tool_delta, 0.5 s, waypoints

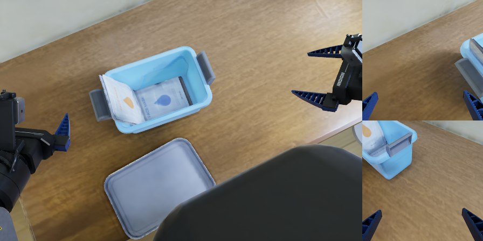R 275 646 291, -71 60 35, 44 -1 90, 97. L -292 638 188, 4 60 80, 100 4 -8, 96. Camera 853, 0 96 27, 100 0 0

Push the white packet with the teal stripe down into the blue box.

R518496525512498490499 L504509507484499513499
